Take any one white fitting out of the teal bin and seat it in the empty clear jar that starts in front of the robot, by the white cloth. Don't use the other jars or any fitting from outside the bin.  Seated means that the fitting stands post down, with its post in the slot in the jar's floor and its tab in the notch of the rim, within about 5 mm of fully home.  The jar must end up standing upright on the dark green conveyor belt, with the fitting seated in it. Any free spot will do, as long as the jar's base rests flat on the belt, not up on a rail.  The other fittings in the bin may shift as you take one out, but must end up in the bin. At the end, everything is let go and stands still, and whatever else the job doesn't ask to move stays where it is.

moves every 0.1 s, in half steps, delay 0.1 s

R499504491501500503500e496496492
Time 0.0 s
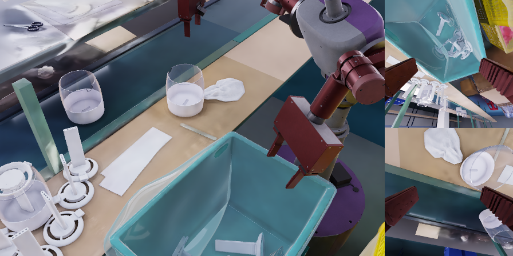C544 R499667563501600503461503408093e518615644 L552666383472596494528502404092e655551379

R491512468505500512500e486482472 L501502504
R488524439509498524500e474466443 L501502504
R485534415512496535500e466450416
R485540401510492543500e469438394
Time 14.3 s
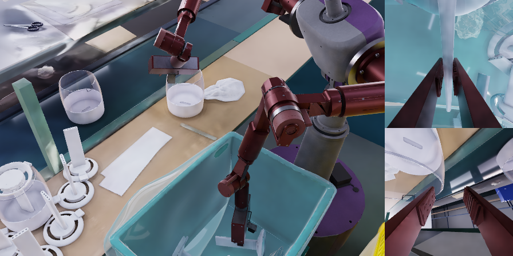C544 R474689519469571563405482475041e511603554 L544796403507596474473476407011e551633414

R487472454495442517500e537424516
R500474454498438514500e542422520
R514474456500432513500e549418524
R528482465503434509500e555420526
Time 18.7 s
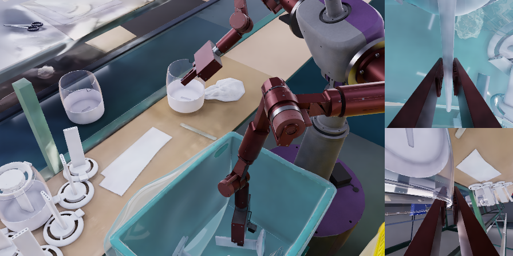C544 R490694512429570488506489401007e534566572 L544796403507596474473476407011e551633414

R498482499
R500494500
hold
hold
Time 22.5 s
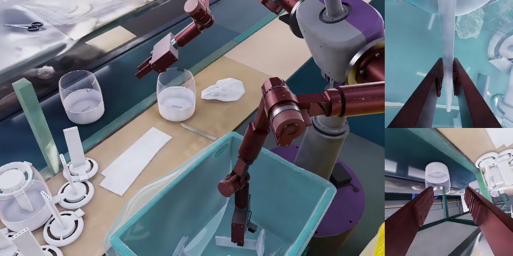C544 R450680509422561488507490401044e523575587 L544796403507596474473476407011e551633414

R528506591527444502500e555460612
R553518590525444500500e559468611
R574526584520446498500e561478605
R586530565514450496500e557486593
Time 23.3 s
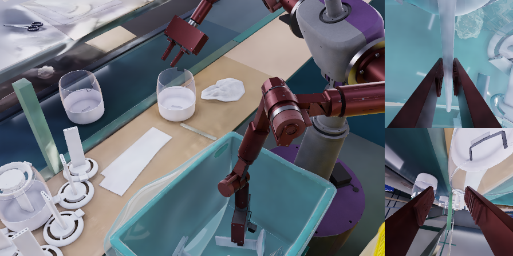C544 R475689538443569455570513430044e543566624 L544796403507596474473476407011e551633414

hold
hold
hold
hold
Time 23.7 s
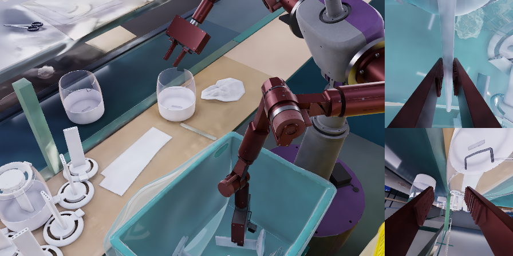C544 R477689538444570455572513432044e543566625 L544796403507596474473476407011e551633414

R493508496500500500495
R487518489500500500495
R485522487
R487522489
R487522489
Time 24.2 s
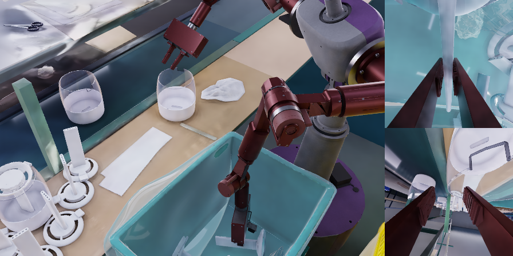C544 R474692536444570455572513432040e538569625 L544796403507596474473476407011e551633414

R488518490
R488516490
R485518487
R485520487e470526501
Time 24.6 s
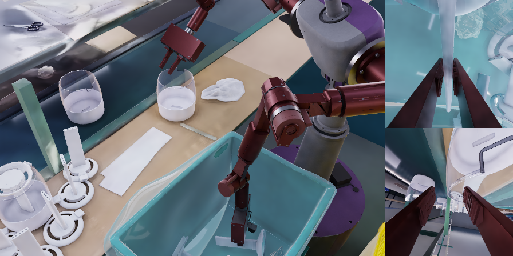C544 R471696534444570455572513432040e533573624 L544796403507596474473476407011e551633414

R488518490e474526502
R492512493
R495508496
R497506497
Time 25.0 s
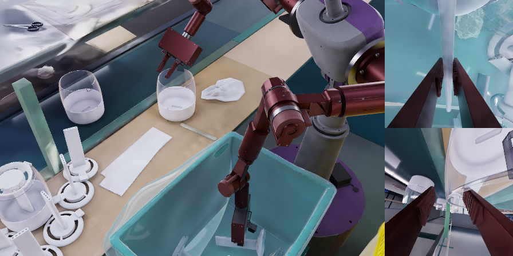C544 R469699532445570455572513432040e528577624 L544796403507596474473476407011e551633414

R499504497500500500460
R498500499500500500460
R500500500500500500482
R500500500500500500494
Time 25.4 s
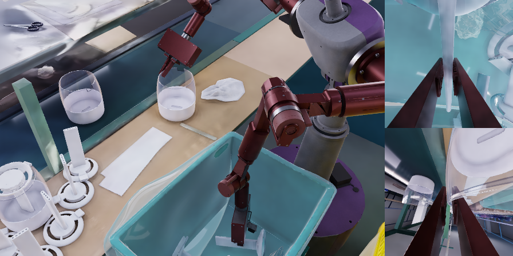C544 R468700532444570455572513432007e528578624 L544796403507596474473476407011e551633414

R500500500500500500494
R500500500500500500494
R500488500
R500476500
R500476500
R498474499
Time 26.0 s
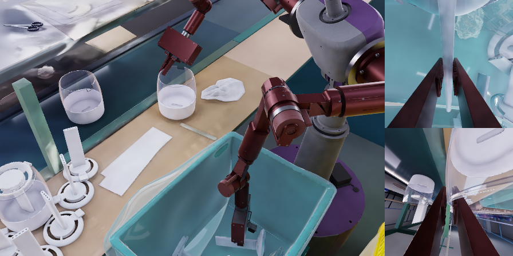C544 R469697532444570455572513432007e530575623 L544796403507596474473476407011e551633414

R498472499
R500470500
R500470500
R498482499
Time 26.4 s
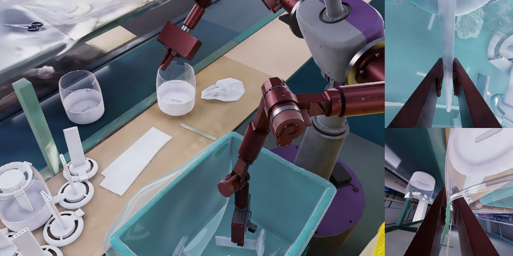C544 R469691532444570455572513432007e535569620 L544796403507596474473476407011e551633414

R498494499
hold
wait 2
R486500506500506500494e496504501
R452502518500522500494e485506487
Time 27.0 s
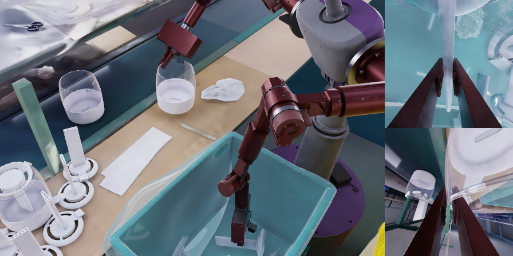C544 R468690532444570455572513431007e537568618 L544796403507596474473476407011e551633414

R413504537500544500494e473508466
R386506556500560500494e461514450
R375506572500572500494e454520439
R384510581500580500494e448526431
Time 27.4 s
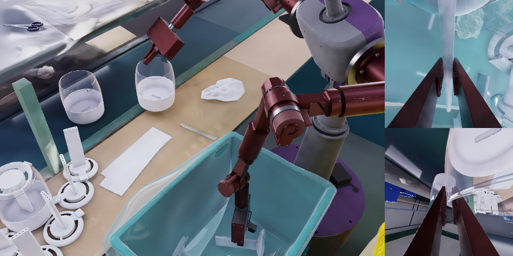C544 R448690542431569478542513410007e530570611 L544796403507596474473476407011e551633414

R408516584500584500494e448532427
R435518578500584500494e448538425
R468524568499578497494e453540429
R489520553500570500494e462540435
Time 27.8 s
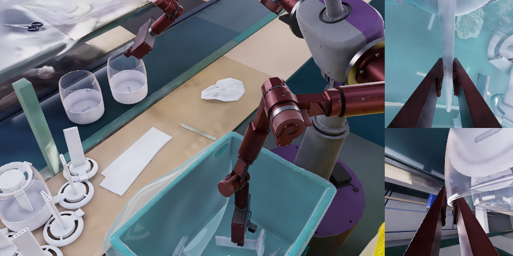C544 R430693560431569523481513403007e520577597 L544796403507596474473476407011e551633414

R505516537502558501494e469538444
R516518522501542498494e477530459
R512510510501524498494e487518475
R506504502500508500494e495508490
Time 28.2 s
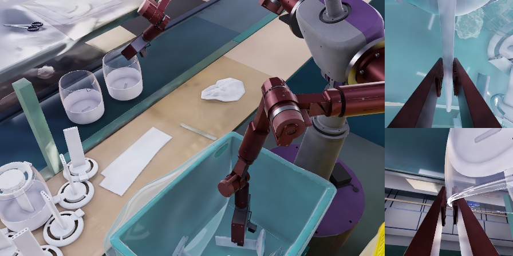C544 R431696567445569547445513417007e514584586 L544796403507596474473476407011e551633414

hold
hold
hold
hold
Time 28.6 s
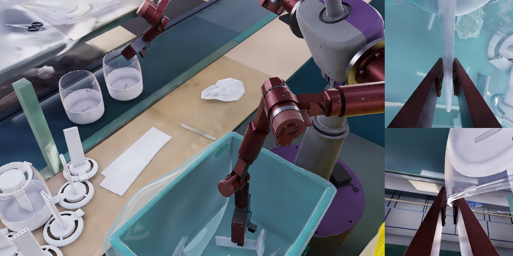C544 R432696567446569548444513418007e514584585 L544796403507596474473476407011e551633414

hold
hold
hold
hold
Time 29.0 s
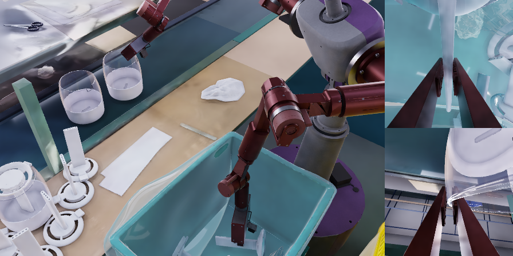C544 R432696567446569548444513419007e514585585 L544796403507596474473476407011e551633414

R497512503496500499494
R494524505492500499494
R496522505494500500494
R499516504
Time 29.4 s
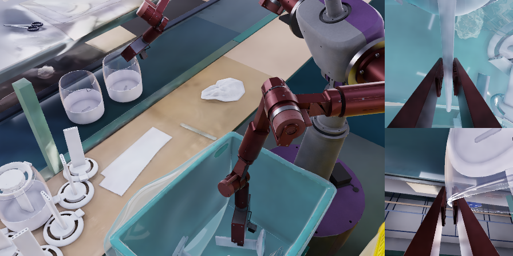C544 R431699567446571546444510418007e513585587 L544796403507596474473476407011e551633414

R499512502
R500508500
R500506500
R500504500500500500536
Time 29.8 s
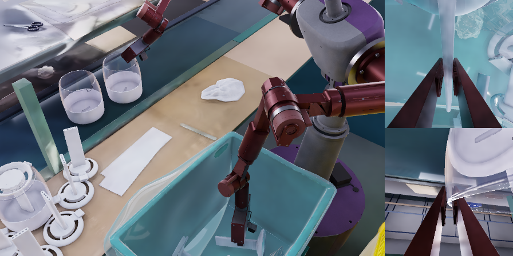C544 R431701567446571546443509418007e512586587 L544796403507596474473476407011e551633414

R500502500500500500536
R500500500500500500519
hold
hold
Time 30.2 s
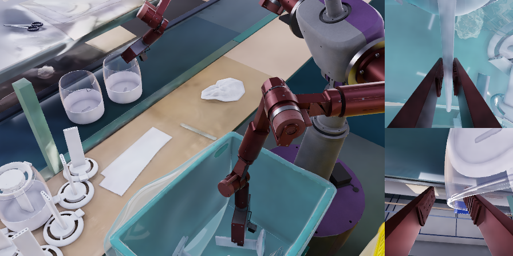C544 R431701567446571546443509418042e512587587 L544796403507596474473476407011e551633414

hold
R506492495
R511482491
R512476489
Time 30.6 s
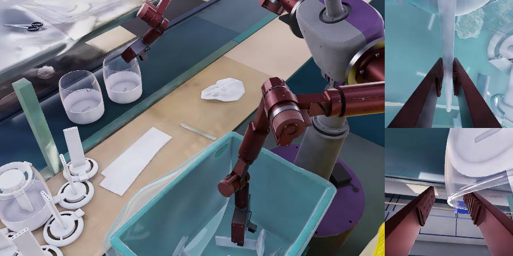C544 R431700567446571546443509418042e512586587 L544796403507596474473476407011e551633414

R509482492
R509482492
R512478489
R512476489
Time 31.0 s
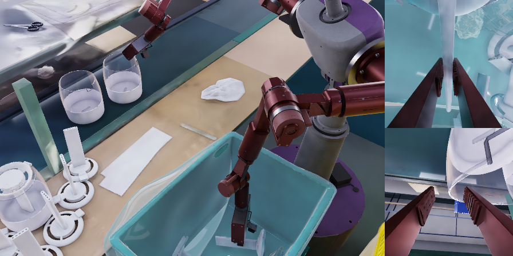C544 R434696565446571546443509418042e514583587 L544796403507596474473476407011e551633414

R512478489
R506486494
R503496499
hold
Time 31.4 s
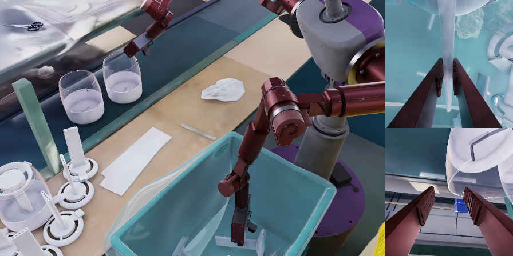C544 R435692564446571545443509418042e516581587 L544796403507596474473476407011e551632413

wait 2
L492488499502498501490e501490490
L466452494501492503490e503458470
L433402487501486509490e512416447
L403352488504482514490e527378429
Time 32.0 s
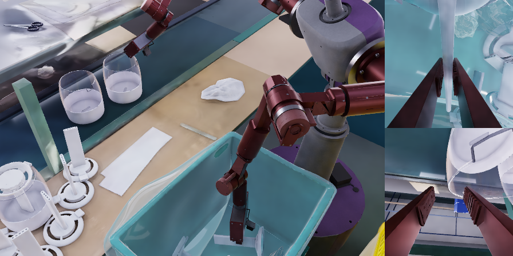C544 R436692564446571545443509418042e516581587 L539789403507597475477477405011e552625409

L385306493507482519490e549350417
L380268502511484524490e576336413
L379226510514488530490e606328410
L397208516513492531490e627342416
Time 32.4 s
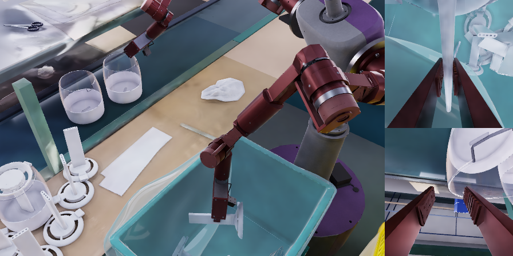C544 R436692564446571545443509418042e516581587 L516746403495598482492481402011e565596392

L423204520513496533490e643362426
L452218518510502535490e646388437
L476250516506504533490e637414451
L495310515505504525490e606446464
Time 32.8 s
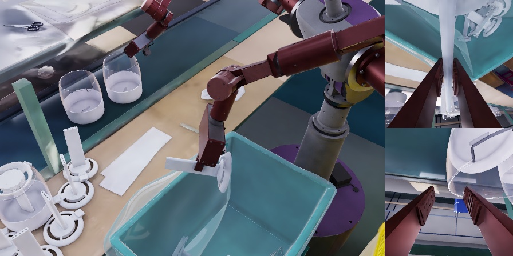C544 R436692564446571545443509418042e516581587 L502685408472595490497488401011e592568377

L503384505502502515490e565470479
L502456501e525490493
L500492500
hold
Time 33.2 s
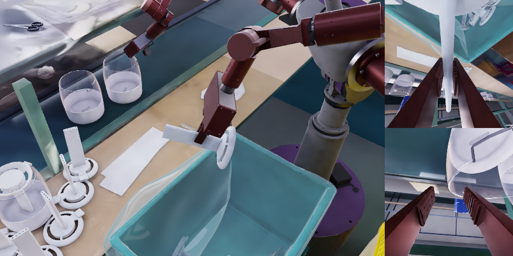C544 R436692564446571545443509418042e516581587 L503664409463592491496489401011e605562373

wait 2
R498500499e500500500
R495498496501498504500e499502496
R490496493503498511500e499502491
R484492484503496516500e497506484
R482490478503494518500e498506480
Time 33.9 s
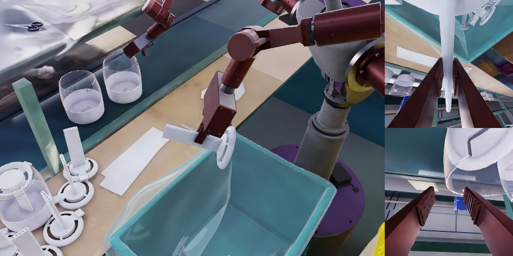C544 R434692563441567546444507418042e516581585 L503664409463592491496489401011e605562373

R478488470501492523500e497506476
R475486459500488527500e497510470
R475482446499486531500e496512467
R477478432496484532500e495514463
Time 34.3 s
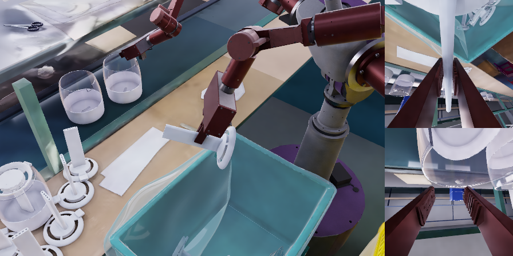C544 R429689555427554541449496414042e515583580 L503664409463592491496489401011e605562373

R480478416492478533500e497514461
R486478399487474536500e498516460
R497478384483470534500e497518457
R509478366478464531500e499518456
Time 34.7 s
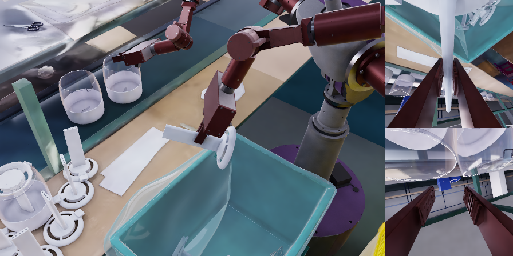C544 R425684536409535524467477408042e515586571 L503664409463592491496489401011e605562373

R524478359475462528500e501518456
R539480349469458526500e502520454
R560484336466452521500e502522454
R580486334464450514500e504522455
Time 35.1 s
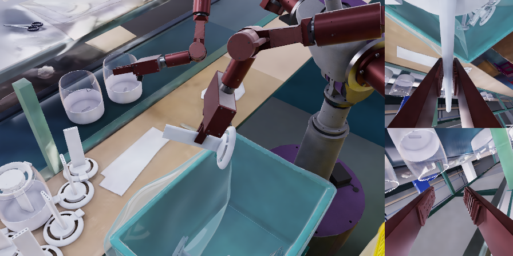C544 R432679505402517489502453412042e515590562 L503664409463592491497489401011e605562373

R595486337462450509500e506522456
R612490345461448503500e505522458
R629492352463446497500e506522460
R642492362464446493500e508522461
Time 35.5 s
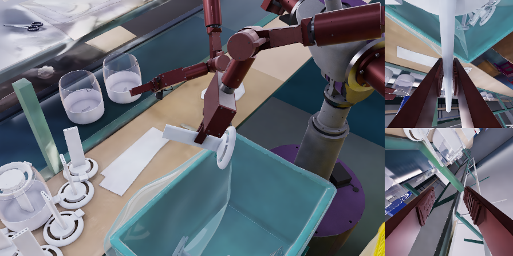C544 R453676470414503450535431437042e516595553 L503664409463592491497489401011e605562373

R650492376466446489500e508522461
R655492394467448485500e510522463
R652490410470450482500e508520467
R649492426476454482500e510518469
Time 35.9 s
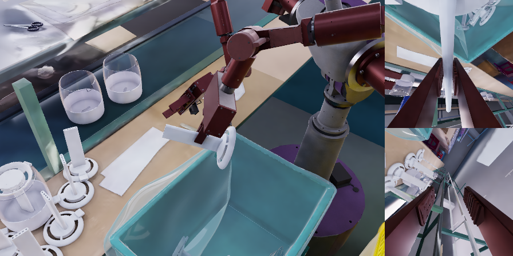C544 R485674445440493421545415474042e518599545 L503664409463592491497489401011e605562373

R635492444480458483500e508516473
R621492456482462484500e507516477
R606492469486468485500e506514481
R584494480490476486500e507510485
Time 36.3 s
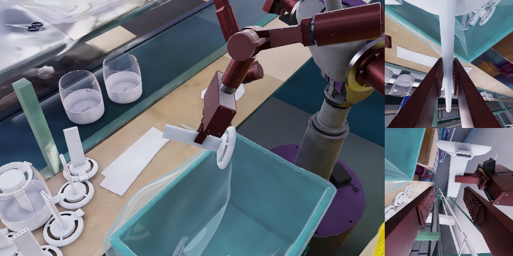C544 R513673434465486408537407500042e519602540 L503664409463592491497489401011e605562373

R561494486493482489500e506508489
R534496492495490494500e502504492
R511498497e501504496
hold
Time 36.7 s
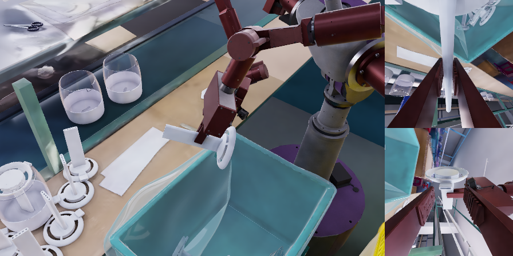C544 R524672431474483405530405508042e520604538 L503664409463592491497489401011e605562373

hold
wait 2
R497502482e503508490
R495506450498504499500e508522475
R497506444e508524473
